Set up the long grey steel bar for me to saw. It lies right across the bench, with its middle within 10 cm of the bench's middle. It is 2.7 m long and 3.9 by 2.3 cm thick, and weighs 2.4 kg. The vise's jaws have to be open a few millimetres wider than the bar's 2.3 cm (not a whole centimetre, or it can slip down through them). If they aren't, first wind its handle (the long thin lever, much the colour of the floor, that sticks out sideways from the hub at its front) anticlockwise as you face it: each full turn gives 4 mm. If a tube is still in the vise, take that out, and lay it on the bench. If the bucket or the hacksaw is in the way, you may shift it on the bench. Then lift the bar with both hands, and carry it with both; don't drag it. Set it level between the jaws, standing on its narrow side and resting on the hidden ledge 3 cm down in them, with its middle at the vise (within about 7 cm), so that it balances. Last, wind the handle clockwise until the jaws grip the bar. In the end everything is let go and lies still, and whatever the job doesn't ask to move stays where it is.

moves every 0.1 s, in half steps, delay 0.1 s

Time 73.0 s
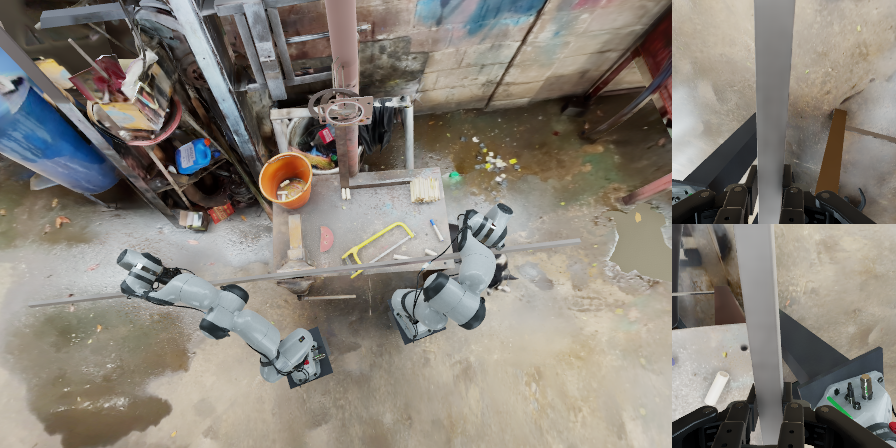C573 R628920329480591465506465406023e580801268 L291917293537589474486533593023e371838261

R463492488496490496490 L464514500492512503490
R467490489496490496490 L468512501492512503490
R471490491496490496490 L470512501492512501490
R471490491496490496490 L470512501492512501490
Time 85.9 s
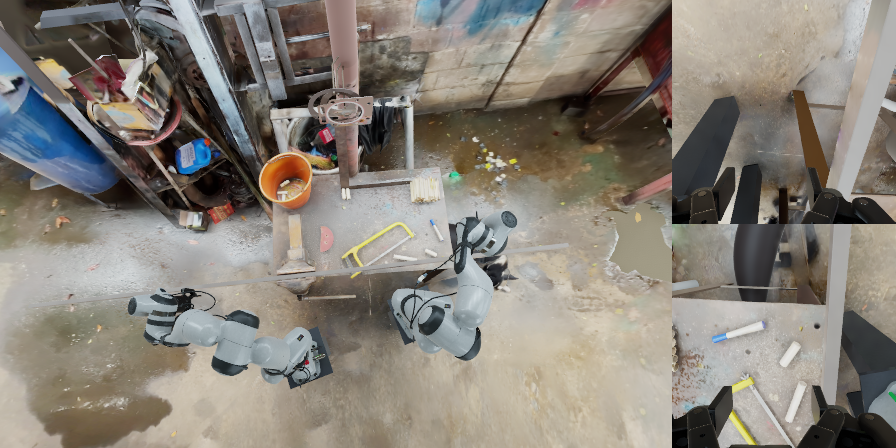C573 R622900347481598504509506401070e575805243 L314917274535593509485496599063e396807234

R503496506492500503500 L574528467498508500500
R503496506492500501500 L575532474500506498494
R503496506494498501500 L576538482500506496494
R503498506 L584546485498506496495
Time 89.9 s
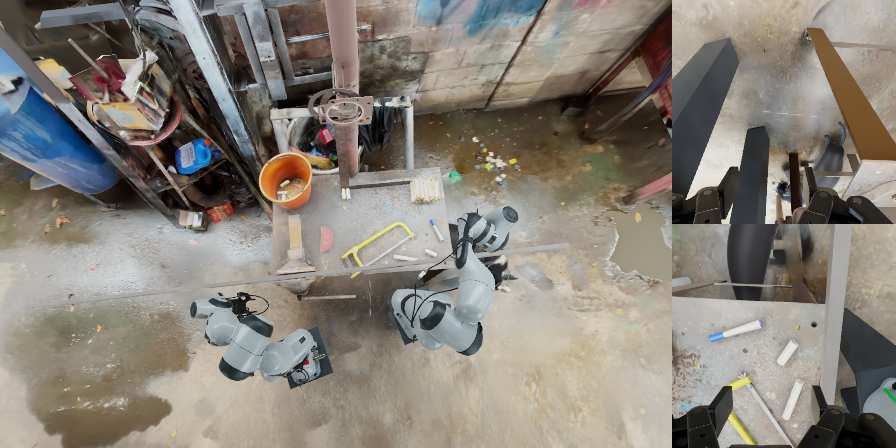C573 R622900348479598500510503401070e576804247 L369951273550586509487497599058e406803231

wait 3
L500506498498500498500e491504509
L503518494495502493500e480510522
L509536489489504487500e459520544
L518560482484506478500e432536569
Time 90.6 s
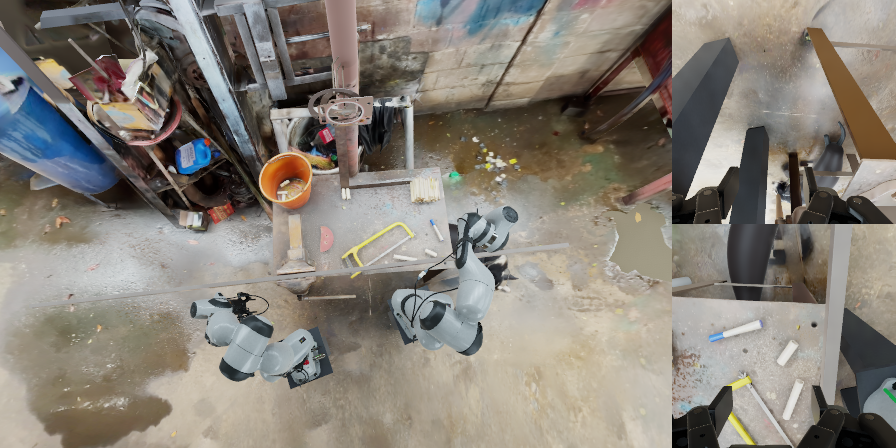C573 R622900348479598500510503401070e576804247 L369951273551586509487497599058e405803231

L527590477479508470500e400556594
L537616476478510460500e367582615
L552636479479512450500e342612622
L574650486482510442500e323642620
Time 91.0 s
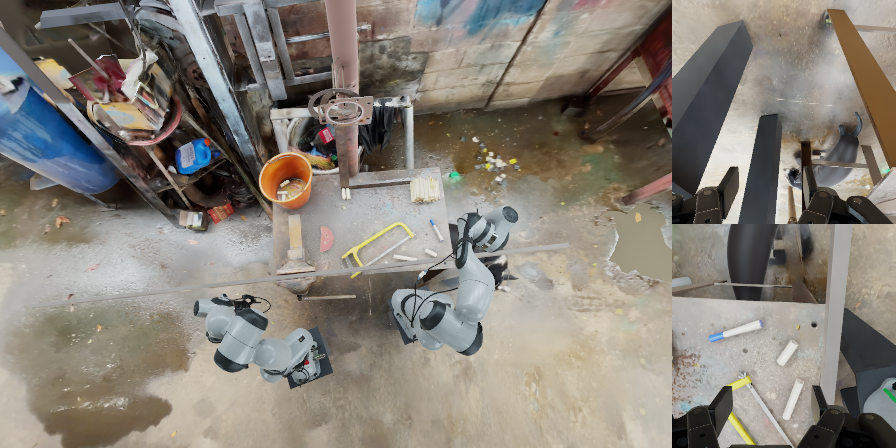C573 R622900348479598500510503401070e576804247 L375959269560580502490505599058e397808238

L597656494487508432500e314670605
L620654505494506427500e314694583
L641644519500502422500e323714558
L655626536506496420500e338726531
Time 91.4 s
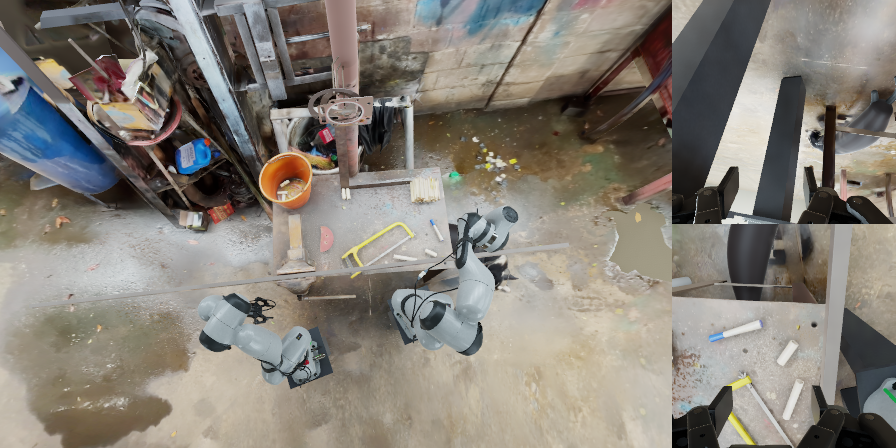C573 R622900348479598500510503401070e576804247 L390978265580560493498515599058e377826252

L661606553514490421500e359730505
L660582567518484423500e381726486
L651558578522480428500e405716470
L634538584523478436500e428696460
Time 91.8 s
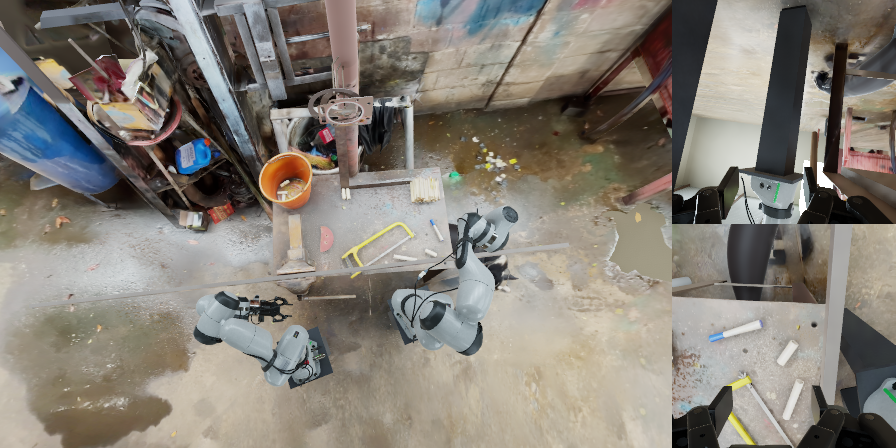C573 R622900348479598500510503401070e576804247 L414992269596528496501511599058e358853255

L612520584522478444500e448670458
L586508577521480454500e464638460
L558500562516482465500e477602465
L533498548510486477500e485568474
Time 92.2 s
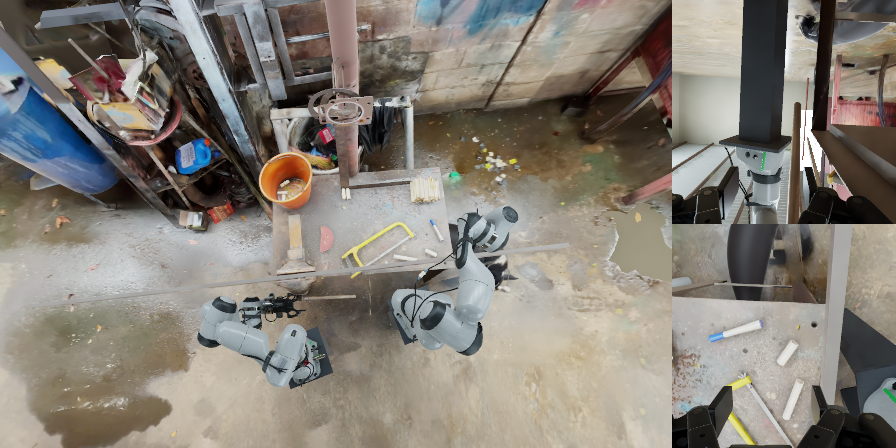C573 R622900348479598500510503401070e576804247 L431996278600503505495503600058e351875252

L516494536508490485500
L509492531507492489500
L509490527507494491500
L513490526505494490500
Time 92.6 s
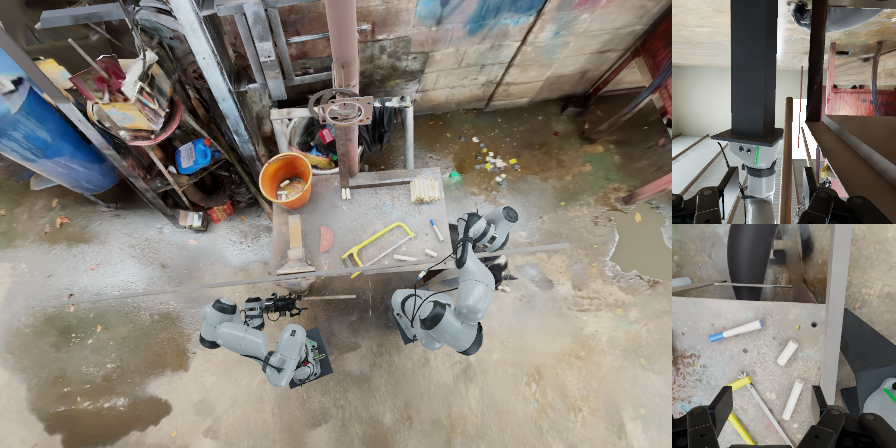C573 R622900348479598500510503401070e576804247 L431997279600501507493502600058e350879250

L513490526505494490500
L514494522505494492500
L511500513503496494500
L505502507
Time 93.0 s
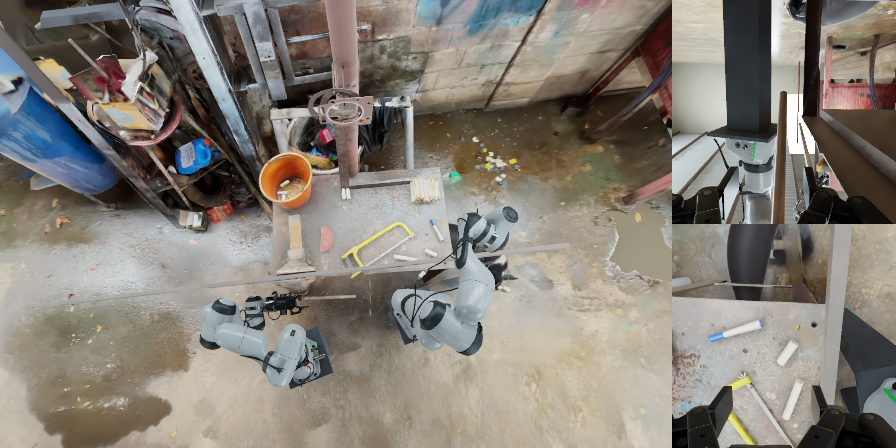C573 R622900347479598500510503401070e576804247 L433995282600497509491500600058e350880250

L502504502
hold
hold
hold
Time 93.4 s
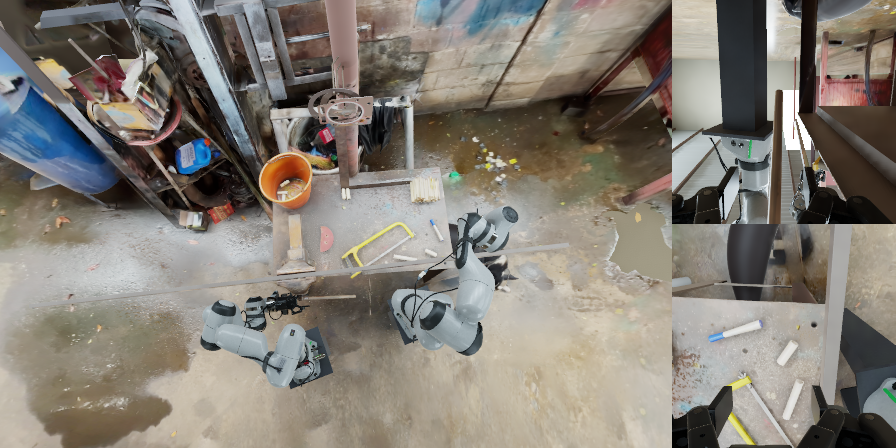C573 R622900347479598500510503401070e576804247 L433996283599496511489500599058e349882249

L500498498
L500498496
L500498496
L500498496
L518492498500502496500
L538484500501502490500
L566478503502502482494
L588474505501502476494
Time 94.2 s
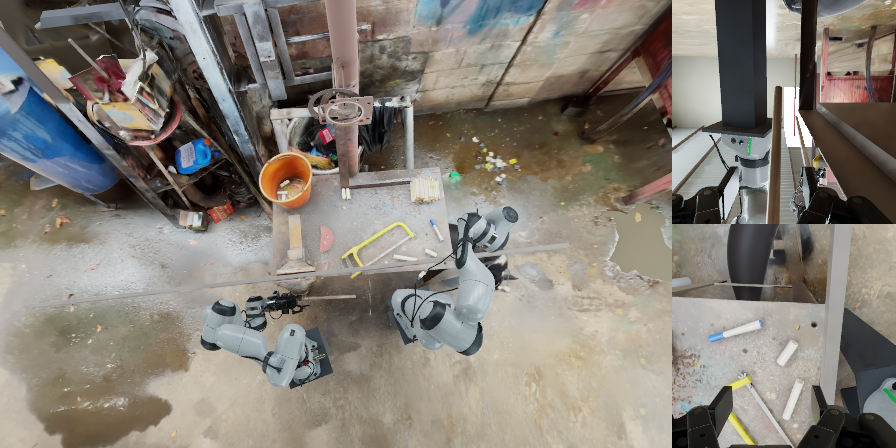C573 R622900347479598500510503401070e576804247 L436993283599492510490499600058e349884249

L576484504500500480495
L580484506500498478500
L582482509501498474500
L577480510503498474500
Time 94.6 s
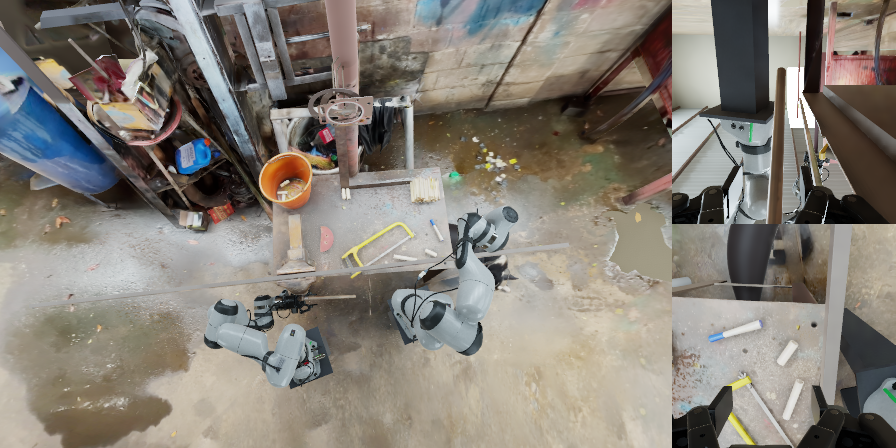C573 R622900347479598500510503401070e576804247 L447990284598481508492500600052e351890250

L585480513502498480495e519546528
L589482515501496486495e522534537
L571486513501498492495
L570486507
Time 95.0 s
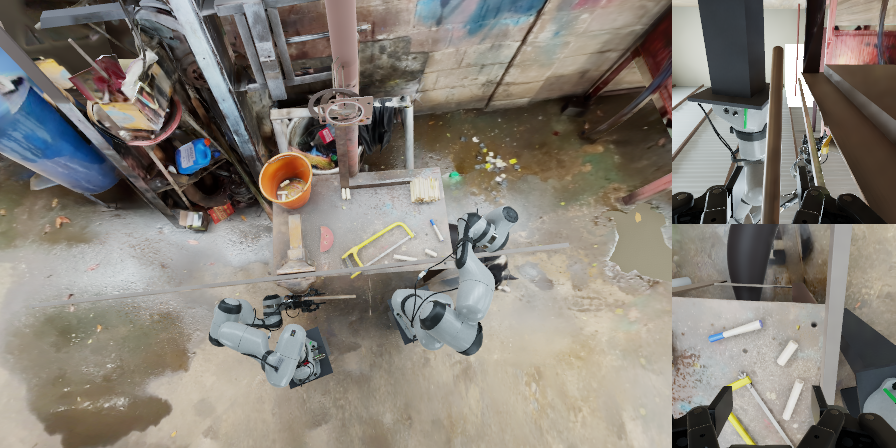C573 R622900347479598500510503401070e576804247 L458986285595471509490500600047e352895252

L568486505
L560488504
L554490502e515492532
L538496500e513492526
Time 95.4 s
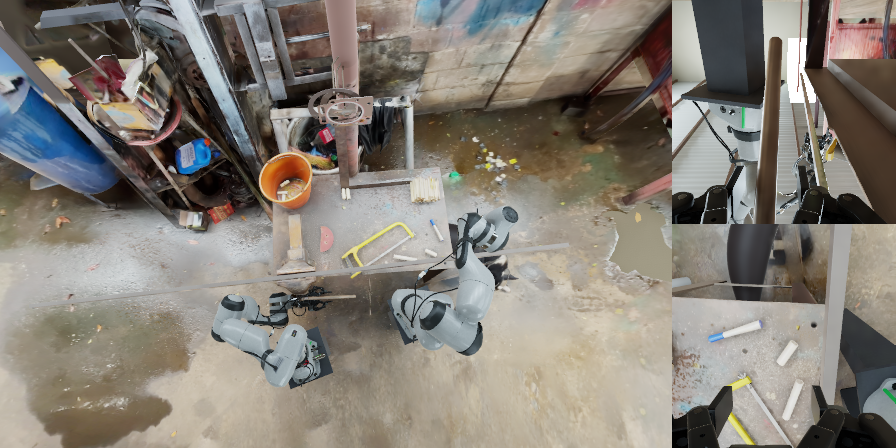C573 R622900347480598500510503401070e576804247 L467983287595469509491500600047e355896257

L524502497
L515504495500500504460
L509504495500498504460
L506504497500498504460
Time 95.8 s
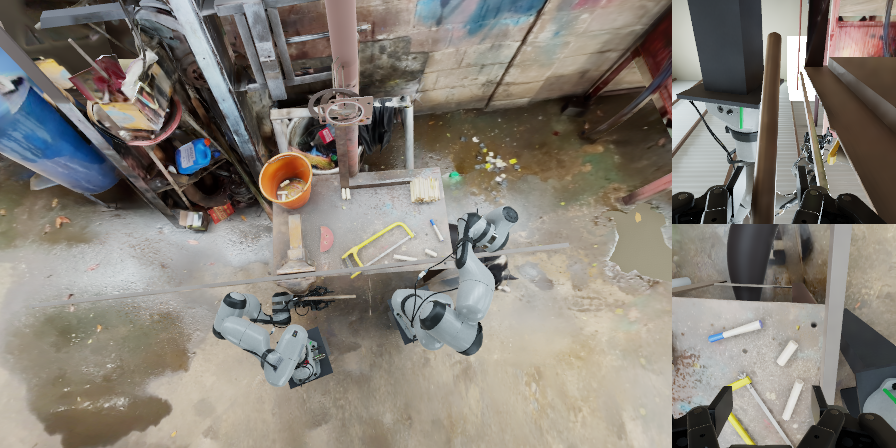C573 R622900347480598500510503401070e576804247 L469983287595469508491500600038e356896259

L506504497500498504470
L504504500500498504482
L504504500500498504481
L504504500500498504481
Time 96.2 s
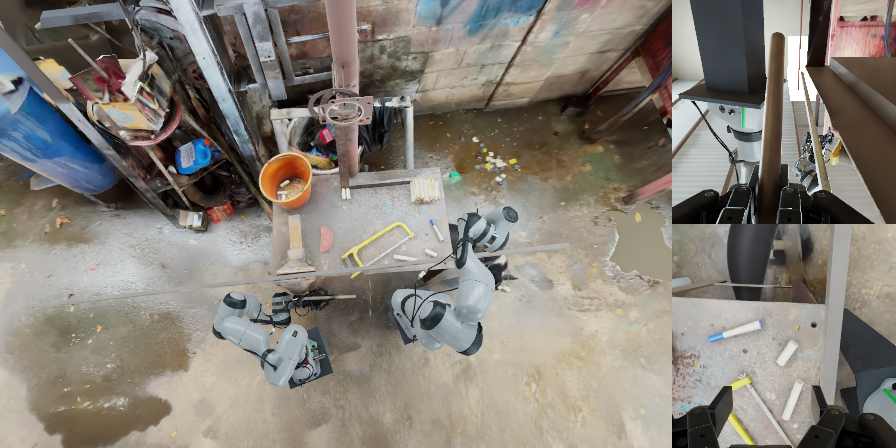C573 R622900347480598500510503401070e576804247 L469983286595469508492500600018e356896259

L504504500
L504504500
L504504500
L504504500
L498514500499498508490
L492524499499498512490
L476542498498498520490
L464560496497498528490e504466517
L446574494496498536490e504456519
L432580493496498540490
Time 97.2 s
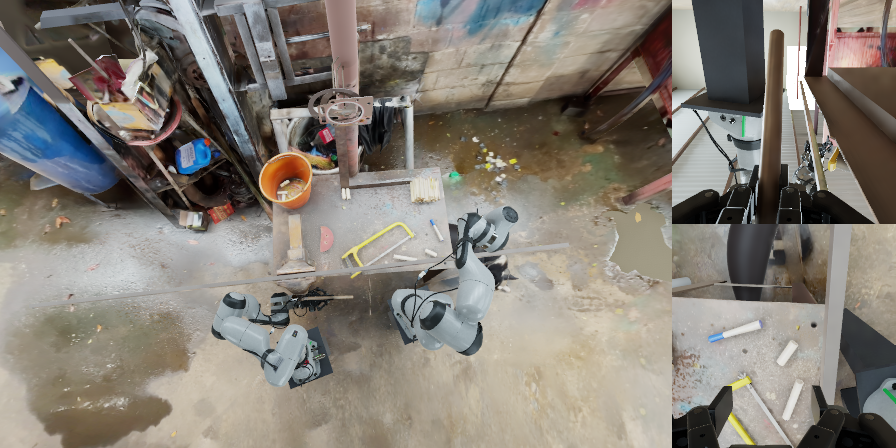C573 R622900347480598500510503401070e576804247 L466988286597477510490500600018e355894259

L434572493496500536490
L428566493496502538490
L422562492496502538490
L424556492496502536490
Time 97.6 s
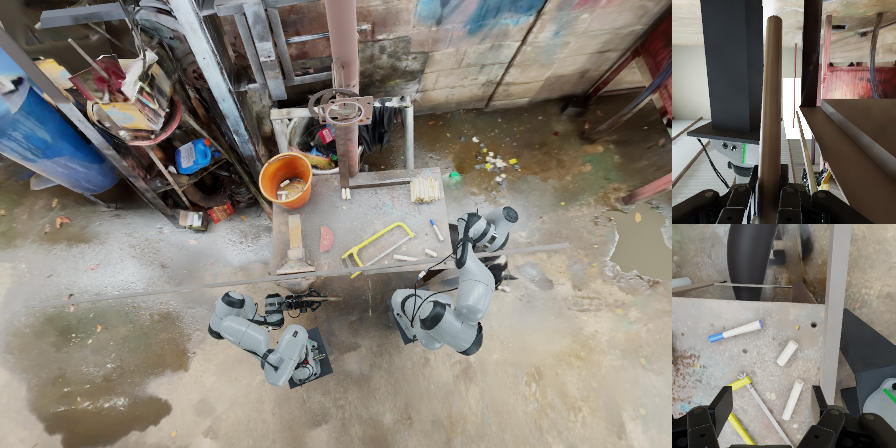C573 R622900347480598500510503401070e576804247 L456997285599493511489500599018e355888259

L414552491496502538490
L407548490496502540490
L410542491496502536490
L403536490496502538490
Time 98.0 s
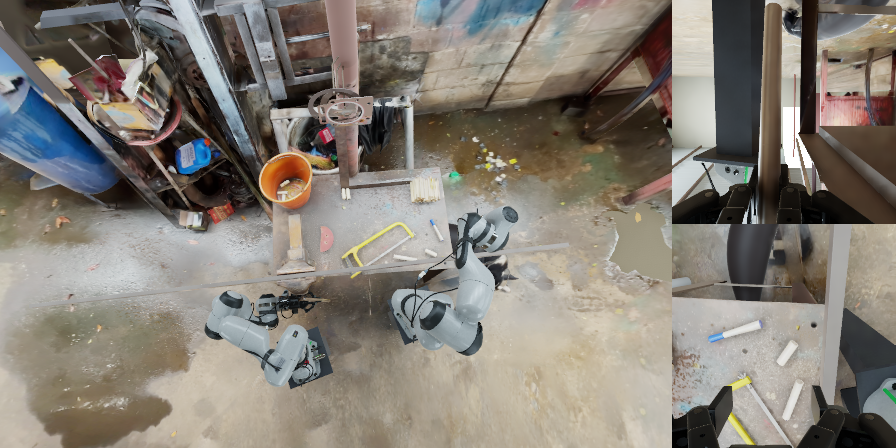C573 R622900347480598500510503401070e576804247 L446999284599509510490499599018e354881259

L395532489494502540490
L401526490494502538490
L393518489494502540490
L387512488494502540490
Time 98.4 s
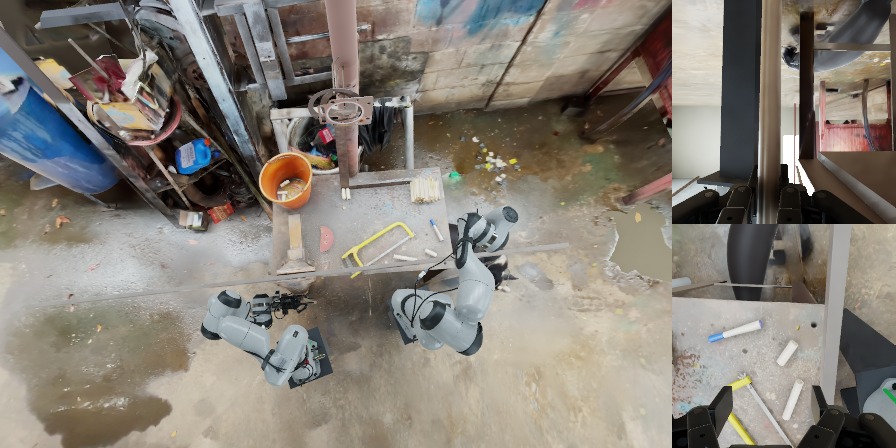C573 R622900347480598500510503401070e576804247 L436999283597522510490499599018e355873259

L393506489494500538490
L387498488494500540490
L381488488494498540490
L387486488494498538490
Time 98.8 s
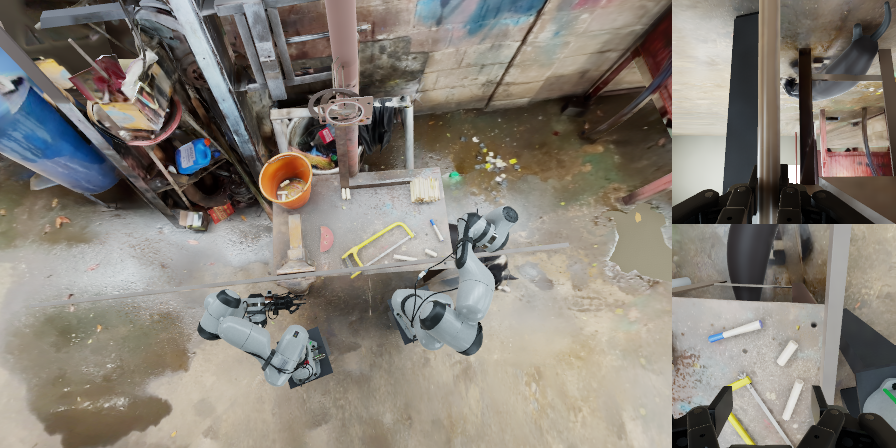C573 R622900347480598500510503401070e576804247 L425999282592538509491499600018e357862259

L383474488494496538490
L380464490494494538490
L388462490496494534490
L382444490496494534490
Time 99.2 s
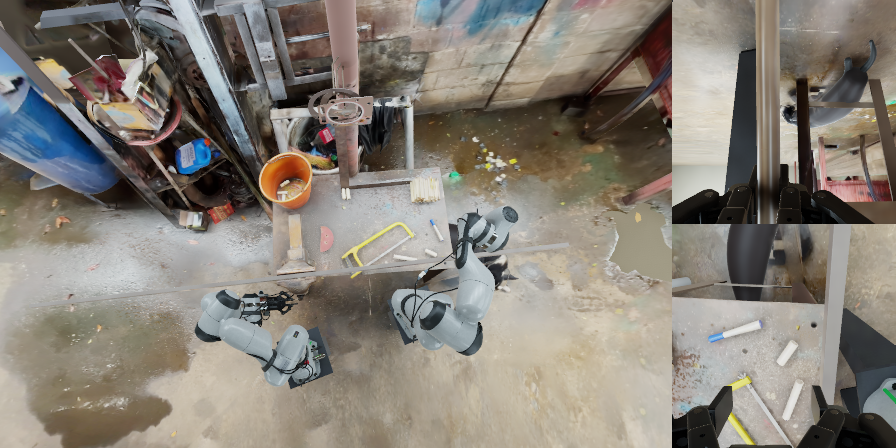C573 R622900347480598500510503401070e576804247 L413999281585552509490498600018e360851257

L376430489498494534490
L374410489500494536490
L374394489500494538490
L384380490502496540490
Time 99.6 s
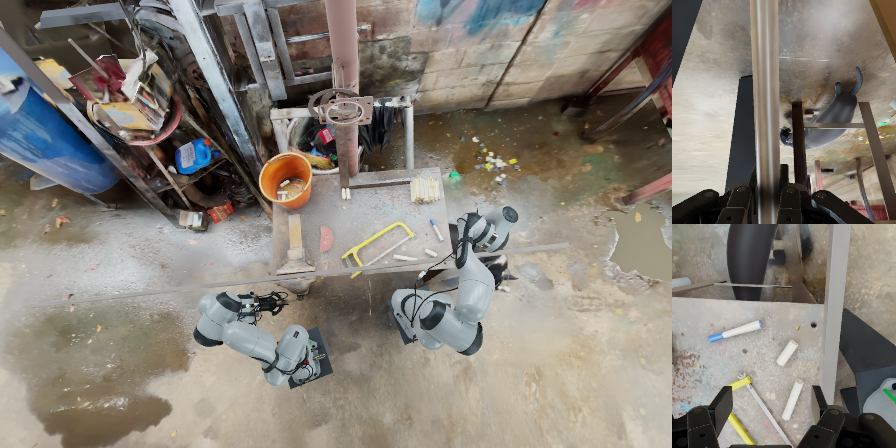C573 R622900347480598500510502401070e576804247 L400996280577563511489496599018e366837253

L394370491502496540490
L410360491502498540490
L422352492502500538490
L440346494500502538490
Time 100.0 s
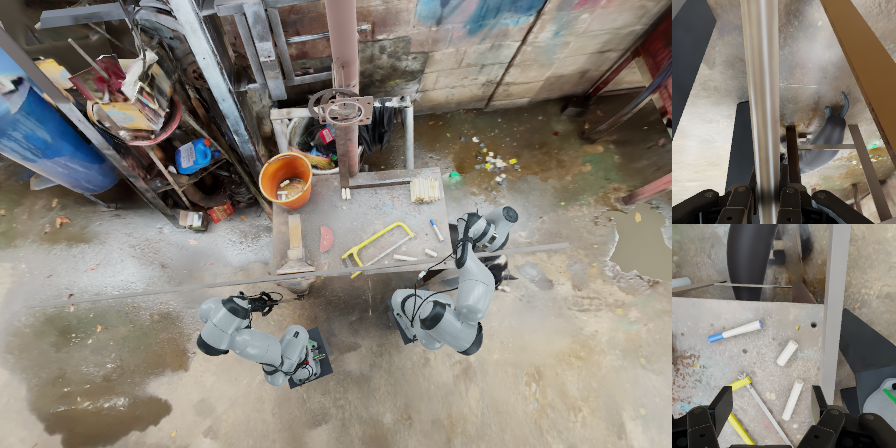C573 R622900347480598500510502401070e576804247 L389981279565575513488492599018e380820246

L454342493498502538490
L472340495496502538490
L486338497496502538490
L496354498494502536490
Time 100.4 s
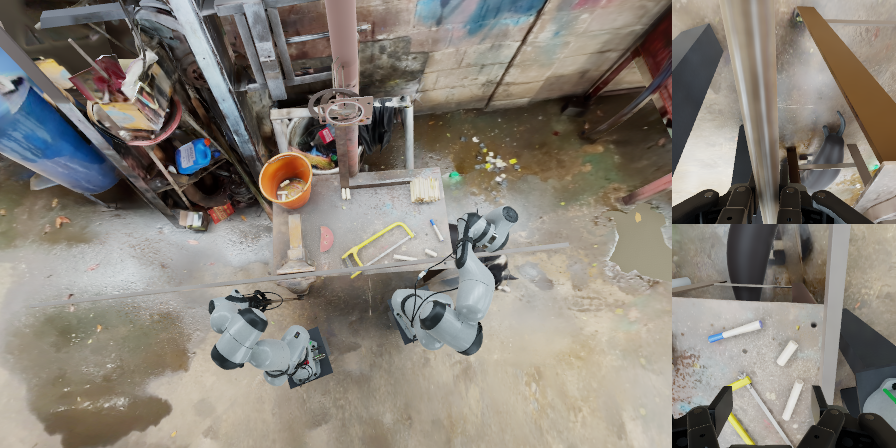C573 R622900347480598500510502401070e576804247 L384964279552585512491491599018e401806236

L502370498496502534490
L500406498498500524490
L496434498499500514490
L490456497497500506490
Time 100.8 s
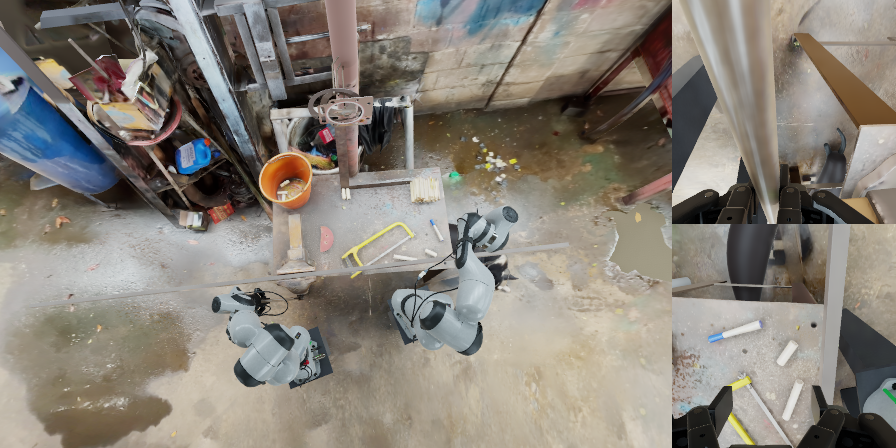C573 R622900347480598500510502401070e576804247 L386950279539591511494491599018e423800225

L488468497
L486472497
L486474497
L486474497
L486474497
L486474497496498502540
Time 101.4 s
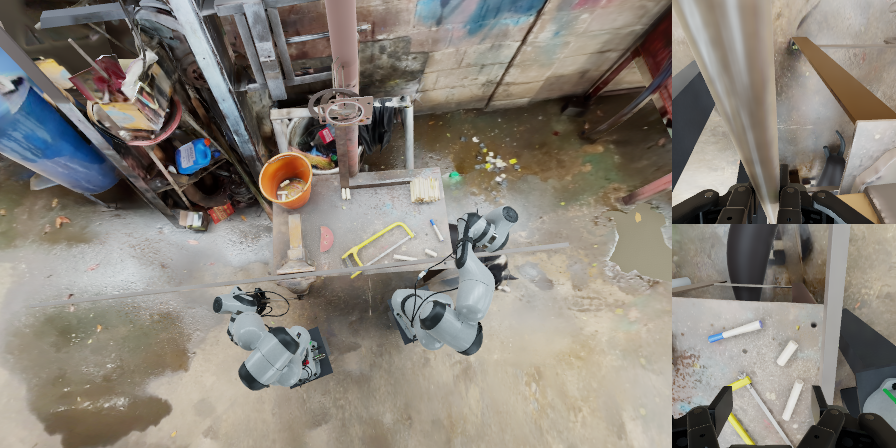C573 R622900347480598500510502401070e576804247 L386949279537592511494490599018e426800222

L486474497496498502540
L486474497496498502540
L486474497496498500532
L488476499498500500519
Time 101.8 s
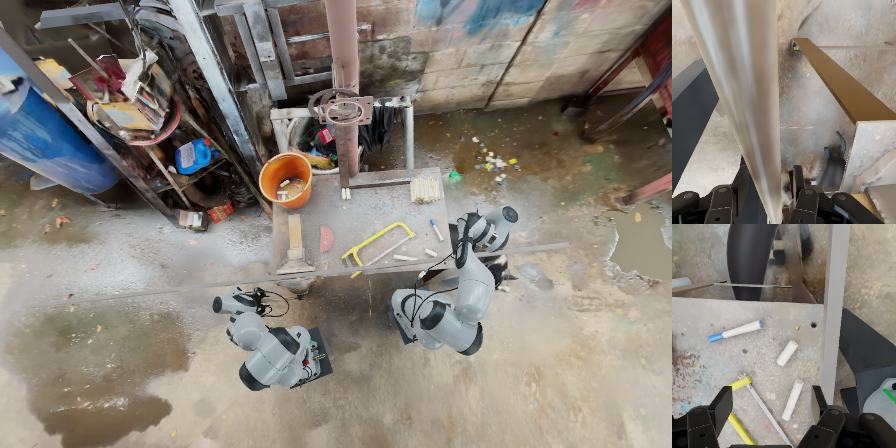C573 R622900347480598500510502401070e576804247 L386948279537592511494491599048e427800222

L492484501498500500505
L496492502
hold
L502504500
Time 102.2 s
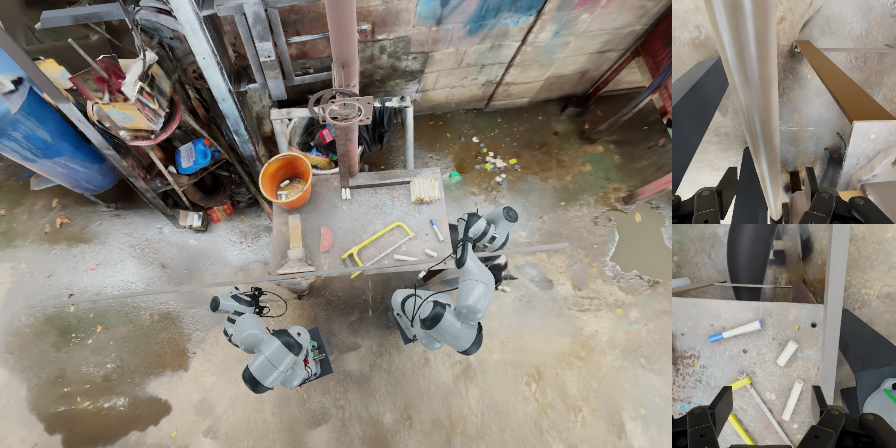C573 R622900347480598500510502401070e576804247 L384945279537593510494492599060e429800220

L502506500
L502506500
L502506500
L502506500
L480498498500498496500
L460490498501496492500
L434480497501494486500
L414476497502492482500
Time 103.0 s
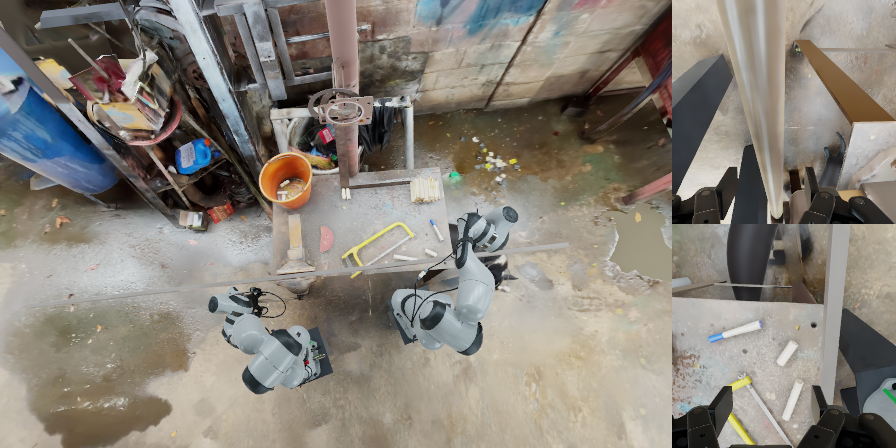C573 R622900347480598500510502401070e576804247 L382943278538592510492492599060e428800220

L420484500502494482500
L417488501501494474500
L421490504502496466500
L437496505501498472500
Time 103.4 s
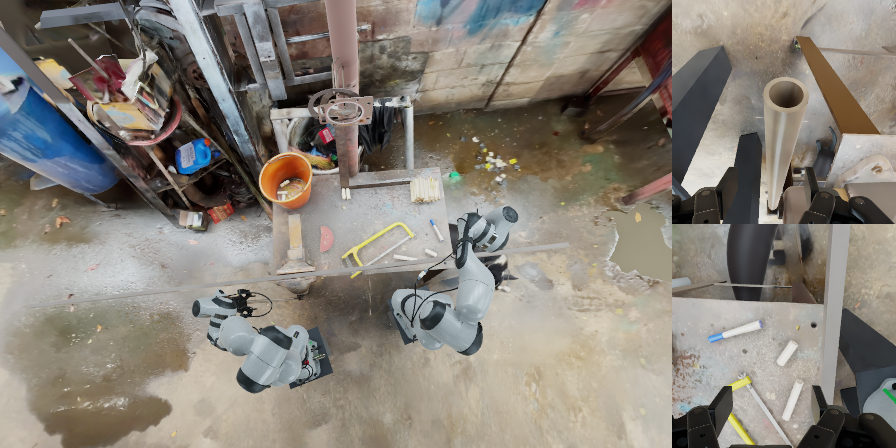C573 R622900347480598500510502401070e576804247 L370937276547587513485494599060e419800223

L441502508500498466500
L451502509500500460500
L455500509499500452500
L451500507499498448500
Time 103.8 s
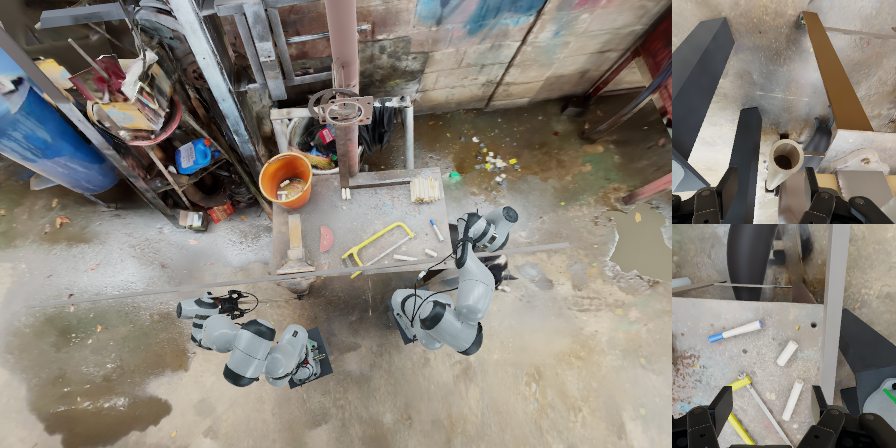C573 R622900347480598500510502401070e576804247 L365935275559579513482497598060e407803227

L453504509499498448500
L455508509499496448500
L467512513500498462500
L470512517500496462500
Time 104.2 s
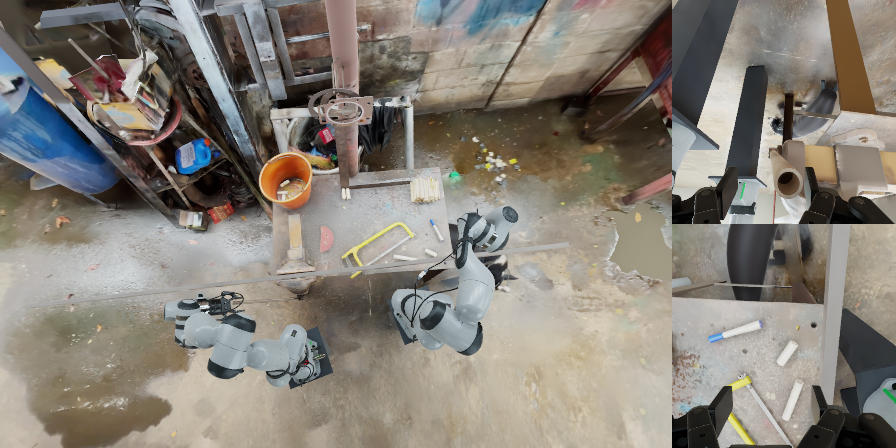C573 R622900347480598500510502401070e576804247 L360932274577562513480504598060e390809232

L476506520498496458500
L482502520499496468500
L480504522500494464492
L482504522498492460492
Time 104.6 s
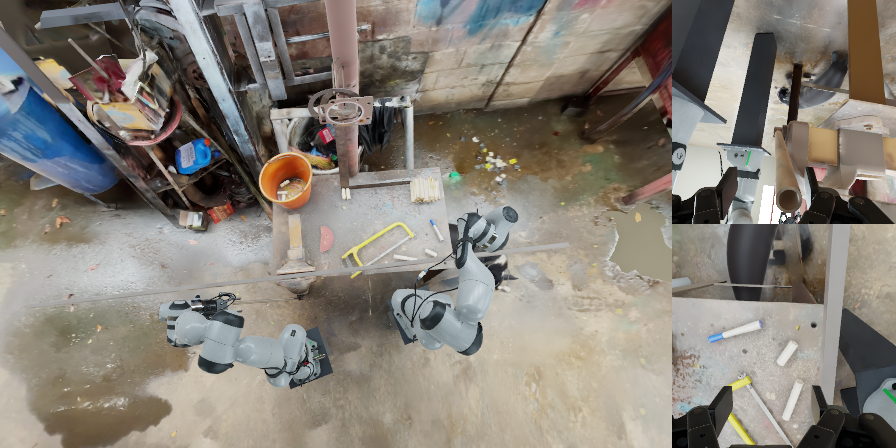C573 R622900347480598500510502401070e576804247 L357932273588546512481511597060e376818235

L483502524497490451489
L481504526497490449500
L479508528497488447493
L479510526498490445500
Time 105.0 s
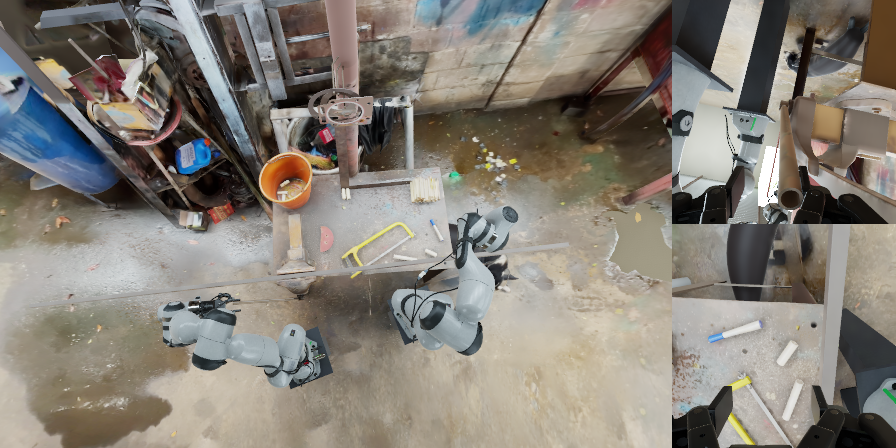C573 R622900347480598500510502401070e576804247 L357930273595528512481520596049e368826237

L479512524500490462500
L482516520502492476500
L486512521505494488500
L490504521505494494500
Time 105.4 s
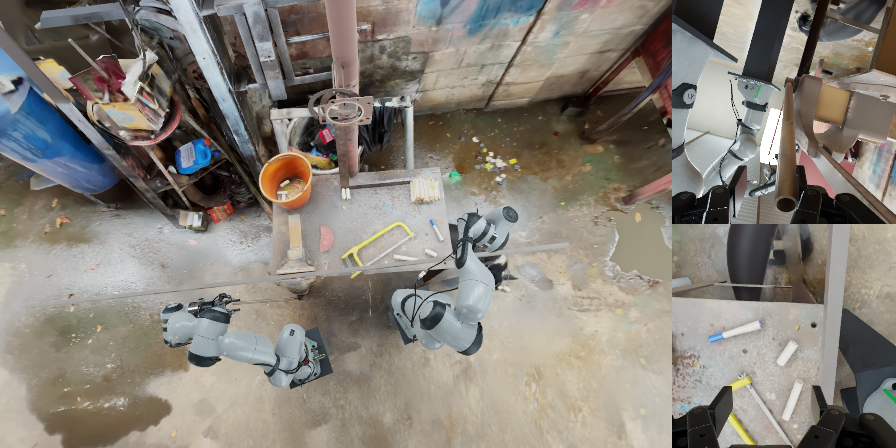C573 R622900347480598500510502401070e576804247 L356931273598511514484526595045e359837238

L492500521504494498500
L492500521506494499500
L496502522506494499500
L500504518504496498500
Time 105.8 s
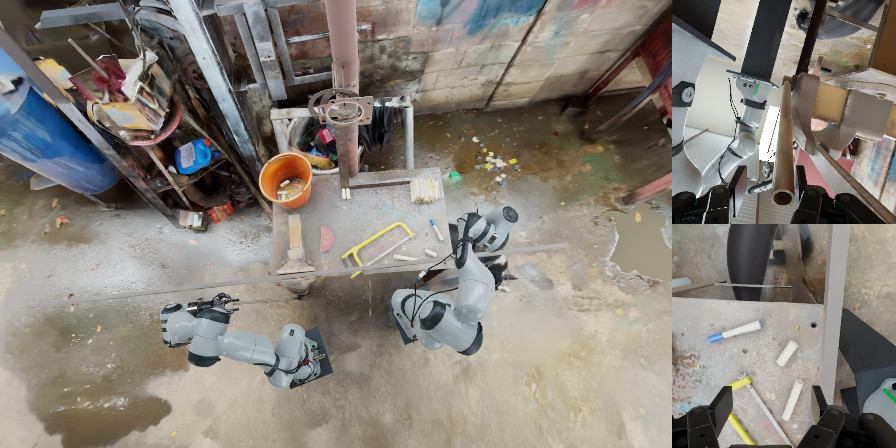C573 R622900347480598500510502401070e576804247 L354930274598510516482525595045e358839238

L501506512
L501506506
L500506504
L500504502
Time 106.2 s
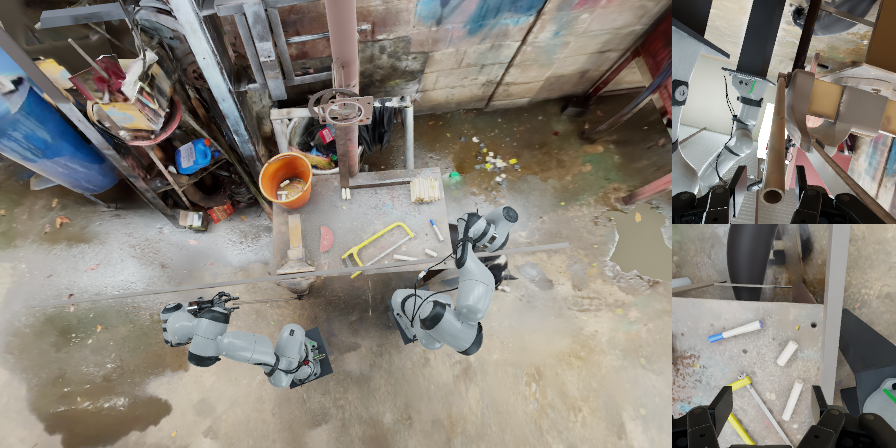C573 R622900347480598500510502401070e576804247 L354931276598509517482524595045e358839238

hold
hold
hold
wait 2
L500500500500500500460
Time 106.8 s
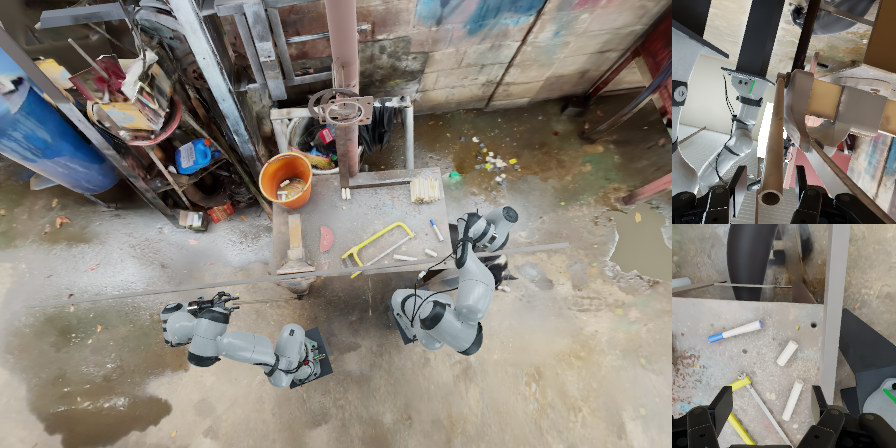C573 R622900347480598500510502401070e576804247 L354931276598509517482524595045e358840238

L500500500500500500460
L500500500500500500460
L500500500500500500473
L502500496498502500482
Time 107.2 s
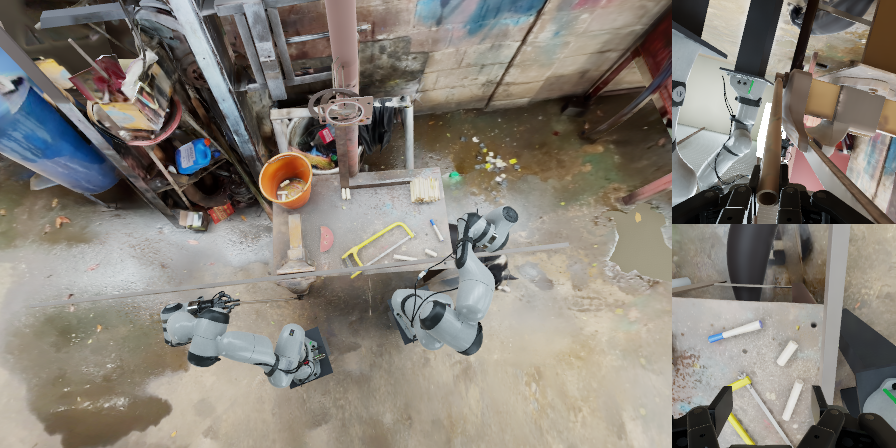C573 R622900347480598500510502401070e576804247 L354931276598509517481524595018e358839238

L502500496498502500481
L502500496498502500481
L502500496
L502500496
L502500496
L502500496
L506486497497502506490
L512472497497502512490
L526446499498502522490
L540418500496502534490
L562388500495500546490
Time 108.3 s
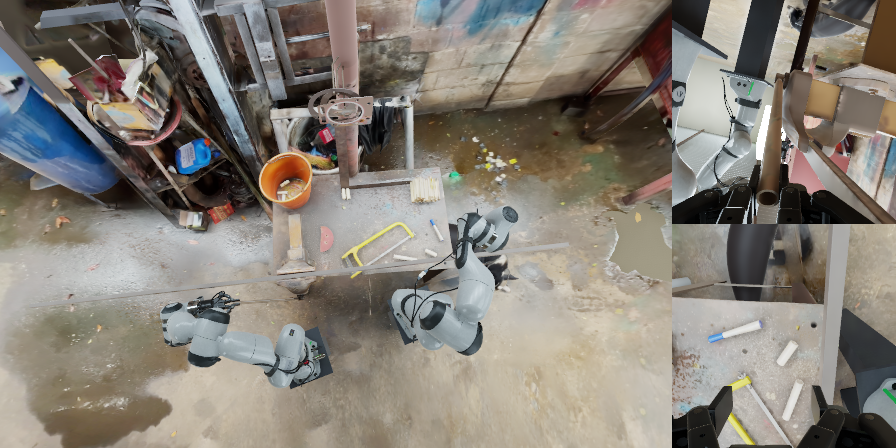C573 R622900347480598500510502401070e576804247 L355929276598513517480524595018e363833237

L580366502494500556490
L598358504498502562490
L582390503499500548490
L586396505501502548490
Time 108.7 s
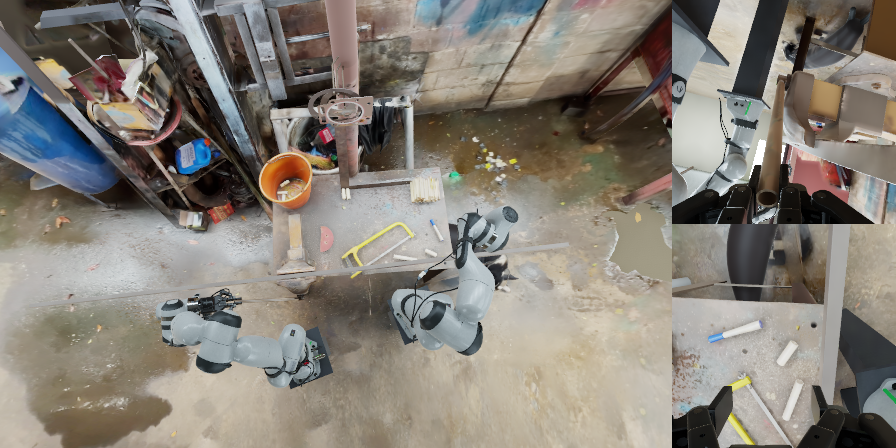C573 R623900347480598500510502401070e576804247 L365913277592536515476522595018e383815233

L594404506505504549490
L604404505507508553490
L620404507508510557490
L632406508510512561490
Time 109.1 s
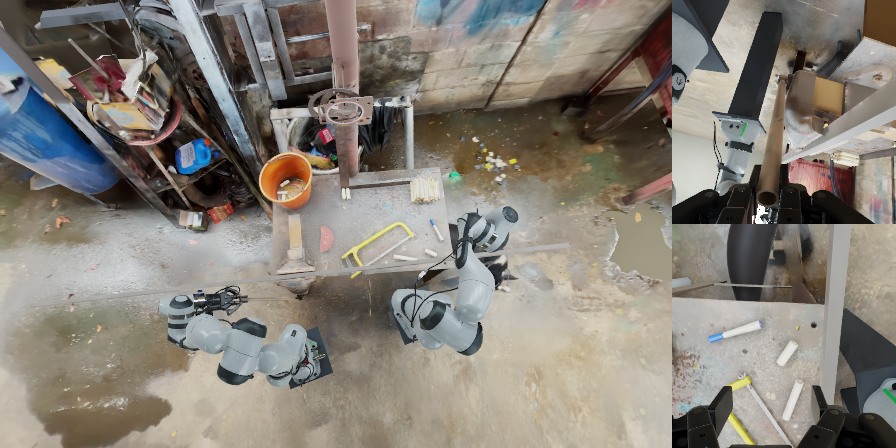C573 R623900347480598500510502401070e576804247 L374902278584553513474518595018e406803226

L630420508510512557490
L624432509511512553490
L612446508509512545490
L608456507510512539490
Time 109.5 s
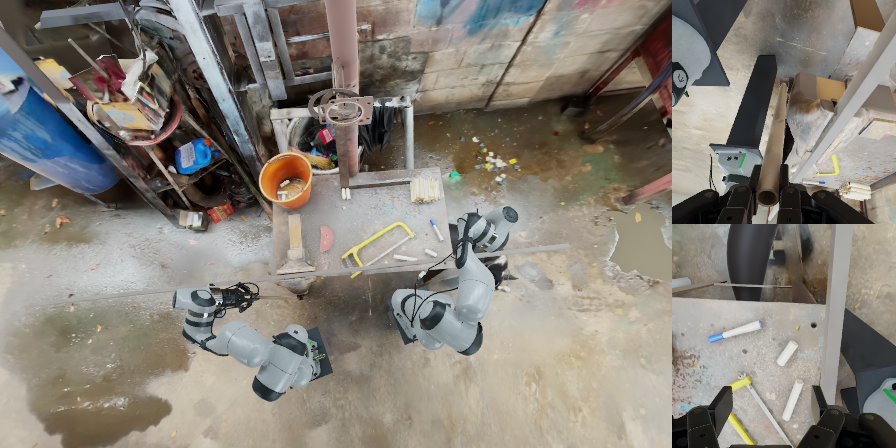C573 R623900347480598500510502401070e576804247 L392890280565576508477510597018e440802214

L608462507510512537490
L606466507508512535490
L612472508508512535490
L616476508508512535490
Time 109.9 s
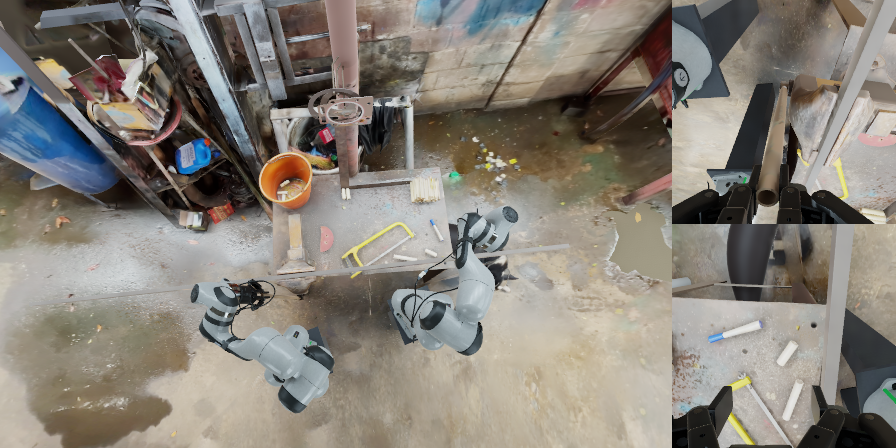C573 R623900347480598500510502401070e576804247 L402886281552585505479507598018e458808205

L618480508509512533490
L620486508509512533490
L622492509507512531490
L622498509507514529490
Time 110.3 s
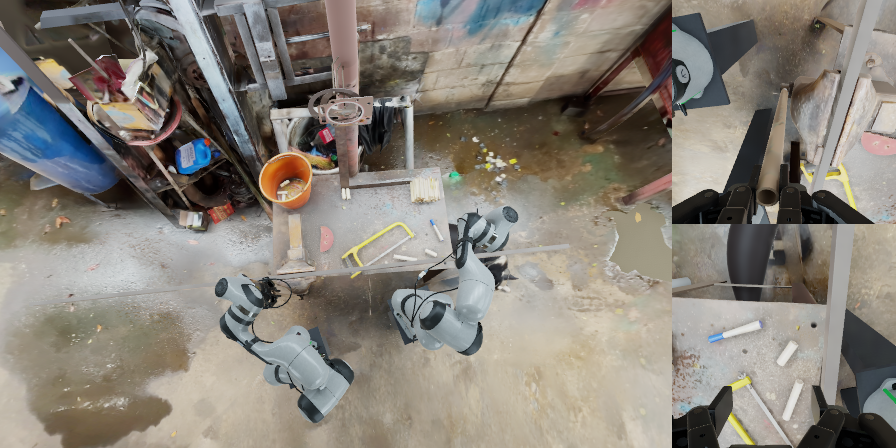C573 R623900347480598500510502401070e576804247 L417882282532595501482505598018e474821194

L624504511508512523490
L624510511508510517490
L626516511509510513490
L600516508510508505490
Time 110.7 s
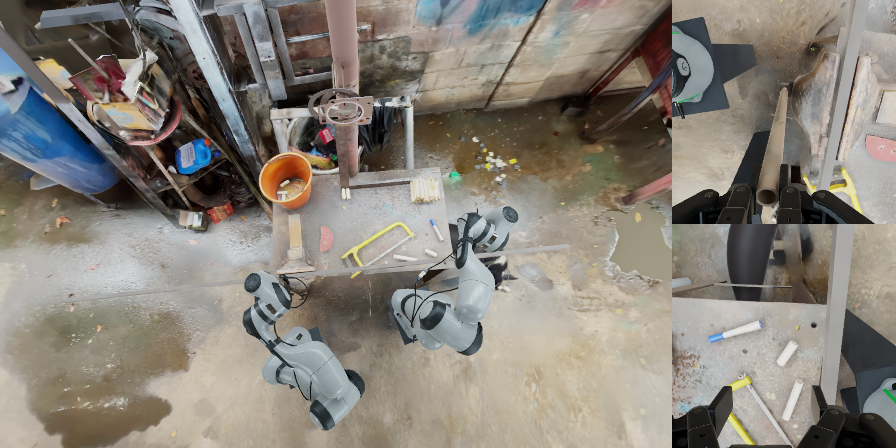C573 R623900347480598500510502401070e576804247 L430882283519598500483503599018e481832186

L600522508508508503490
L602526509506508503490
L602528509506508503490
L608536509506508505490
